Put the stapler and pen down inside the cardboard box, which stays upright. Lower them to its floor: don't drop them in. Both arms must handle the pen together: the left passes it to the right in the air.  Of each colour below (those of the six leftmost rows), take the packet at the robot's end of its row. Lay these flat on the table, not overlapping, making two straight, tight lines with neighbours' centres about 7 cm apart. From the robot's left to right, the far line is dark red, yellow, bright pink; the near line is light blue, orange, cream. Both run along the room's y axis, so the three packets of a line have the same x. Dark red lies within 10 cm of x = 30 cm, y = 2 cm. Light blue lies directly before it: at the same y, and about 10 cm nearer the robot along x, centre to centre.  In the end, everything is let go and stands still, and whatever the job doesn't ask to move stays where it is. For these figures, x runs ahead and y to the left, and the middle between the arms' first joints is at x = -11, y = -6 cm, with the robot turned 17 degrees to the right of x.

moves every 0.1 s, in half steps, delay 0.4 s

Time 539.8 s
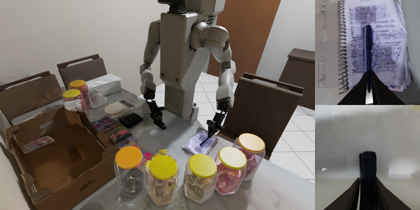C535 R505703486536580452420500440028e480659621 L583702450461585464432499573009e632634572

R488474495 L497480494
R477450490 L491460485
R452418474496502500490 L476442476496502500492
R425400459494504501490 L457426468492508501492
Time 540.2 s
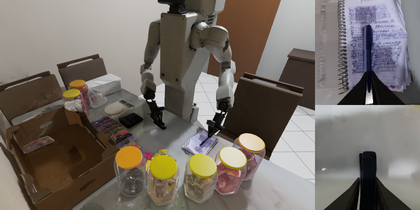C535 R505703486536580452420500440028e481659621 L583702450461585464432499573009e632634572

R396406449488512503490e477506464 L444434471482520502492
R384418444482518502490e497510466 L440448477472530502492e514504483
R384434444482522500490 L433462484468534501492e509504489
R400440445484516497490 L431468488470532499492
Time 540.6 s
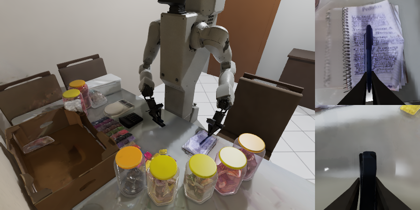C535 R500694484538579452420502440028e478660618 L581695448461585464432500573009e633635570

R391434440482518498490 L425470489470532501492
R375430437480520502490e495514437 L427466484468534501492
R381430437482520500490e496514431 L427466486468532501492
R389434438482518498490 L429466486468532501492e503520466
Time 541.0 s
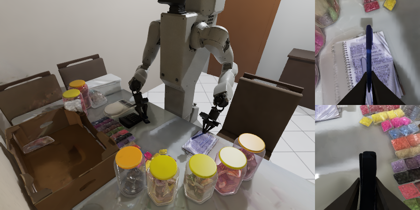C535 R475678473530574440412496452028e474661610 L566686444452577458450515585009e636636566

R385432438482520500490 L425466487468534501492e497524466
R383432438482520500490 L425468485468532501492
R380442431480520500490 L423468487470532501492
R380452425480520500490 L427468486468534501492
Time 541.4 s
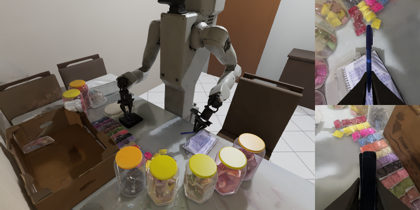C535 R449666461519566428406490466028e471663599 L552680441441566454471535589009e640638559

R385476418488522497490 L427466484468534501492e506528436
R389492410496520496490e478484384 L427468486468532501492e500530434
R394508402506518495490 L423468487468532501492
R398522399515518493490 L425468489468534501492
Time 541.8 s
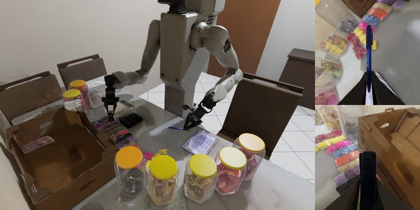C535 R428657451509558419403487480028e468663585 L538675440431557456488551585009e640642552

R405538395517518491490 L427466484468534501492
R403556391517518493490e468444365 L427464482468532503492
R416570386517516491490e476436359 L425464483468532503492
R426580385517516491490e479424354 L425466485468534501492
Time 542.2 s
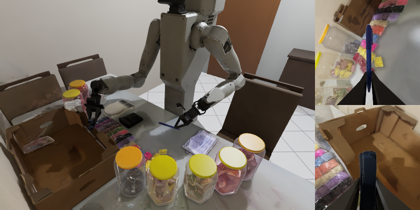C535 R404660433498560420400491495028e463658562 L521670439419547463509571570009e641648536

R449588399517518491490e490424367 L427466484466532501492
R468594411519518490490e497422373 L427464484466532501492
R496586433517514491490e507438402 L425464485468534501492
R514576453513512493490e512456429 L425464483468534503492
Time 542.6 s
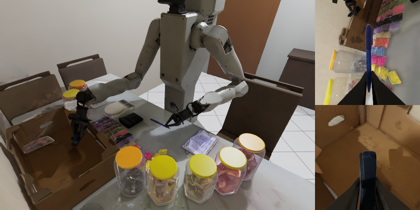C535 R388674416493570429400496506028e457649541 L507664436412539474522584550009e639653519

R521552470506506495490 L427462480466532503492
R518538479503504494490 L429464482468530501492
R507528487 L435466484472528502492
R503516490500502500490 L441466483474524504492
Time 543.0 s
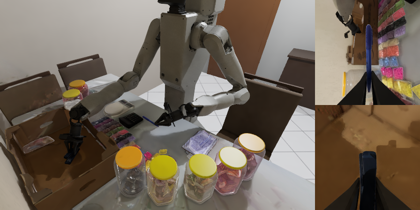C535 R384692405488578439402498518028e457639524 L492659435407533488530592524009e634656500

R503508490 L455472486480518502492
R501508492 L465478491484516503492
R505504490 L476484494488512501492
R505502490 L484492495492508499492
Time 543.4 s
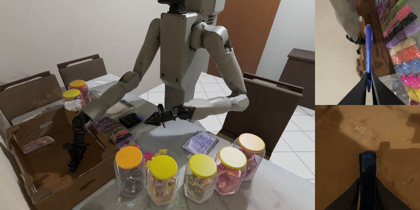C535 R387701403488580441402500520028e459636519 L479654433405531500531595499009e626657484

R505502494 L492492497
R504502496 L496496500
R504500496
R504502496
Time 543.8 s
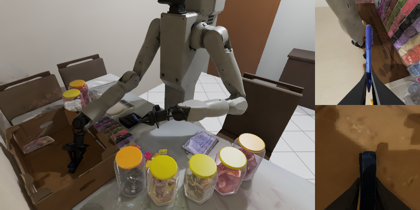C535 R386702402488580441402499520028e458635518 L474651431405531505530595489009e621657476

R504502496
R504502498
R504500498
hold
hold
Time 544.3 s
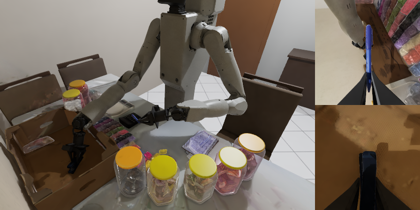C535 R386702402488579441402500520028e458634517 L473651431405531506530595488009e620657475

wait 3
R500502500500500498526
R500502500500500498526
R500498500500500500520
R498496500
R496496500
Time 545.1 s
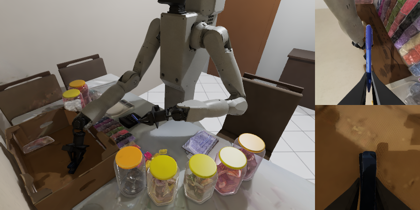C535 R386702402488579440402500520033e458634517 L473651431405531506530594487009e620657475

hold
hold
R501476510500494502500
R502450520498488504500
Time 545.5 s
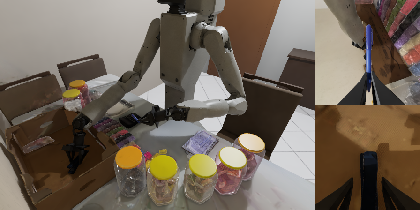C535 R387702401488579440402500520052e459634517 L473651431405531506530594487009e620657475

R499418536493482507500
R493404556493480507500
R494394572493476511500 L478496498
R497388576493472513500 L456490496
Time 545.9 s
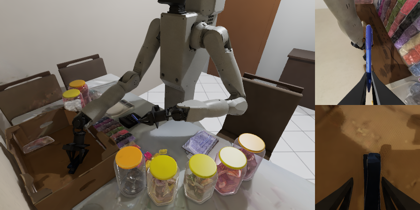C535 R389696401491578438401500514052e458637521 L473651431405531506530594487009e620657475

R515392584491472507496 L425478489
R530400589494474499500 L403468486
R548412593496478498495 L389462482
R529454559498488500500 L425468485
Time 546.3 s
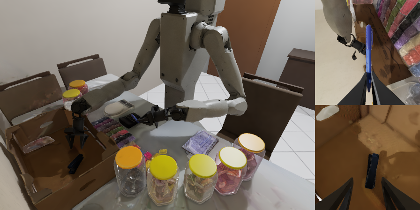C535 R391677410499575433400497499052e454644535 L471652432406532507531594487009e618657474

R535456557498488498500 L421468487
R558442573496480496500 L415482489
R577420589495472494500 L403476484
R556432589496478496500e488506571 L418466491
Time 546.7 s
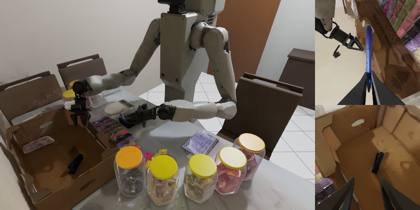C535 R398655428511571430402496480046e446648555 L451647430405532507530594487009e599660469

R551440579496480498500e493504558 L438472495
R555476537496484498495 L458484494
R560506505498486498495 L472496496
R535522487500494498500 L486502497
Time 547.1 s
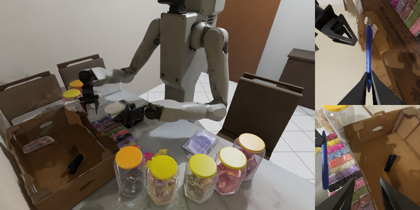C535 R412642442526568431407499464046e444649566 L436644427406532507531594487009e584660466

R519520484 L494500497
R507508489
R500502496e511506491
Re509504493
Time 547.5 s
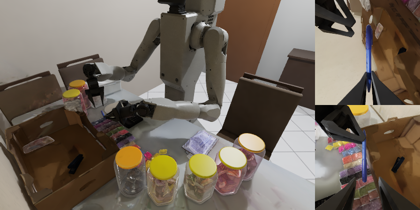C535 R420639447532567433410500457041e444650572 L430641427405531507530594486009e577659464

hold
hold
hold
hold
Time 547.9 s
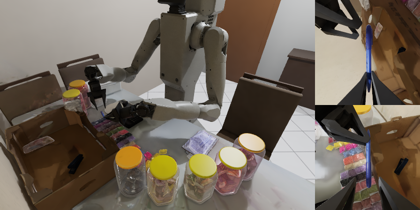C535 R421640445532566432410500457041e446651570 L430641426405531507530594486009e576659464

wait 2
R505510490500500500495
R508520483500500500495
R512526477500500500493
R512526477
R508520483
R505514488
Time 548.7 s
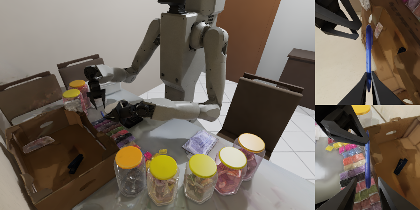C535 R422642444533566433410500457037e447652569 L430641427405531507530594487009e576659464

R501506494500500500468e515508487
R498502498500500500468e513506489
R504500496500500500483
R504498500500500500491
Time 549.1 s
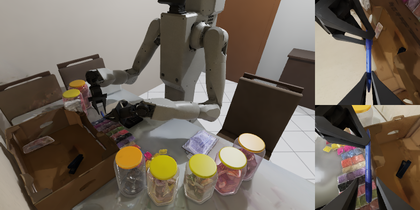C535 R424646440533566433410500456032e450653567 L430641427405531507530594487009e576659464

R502498500500500500491
R502498500500500500491
hold
hold
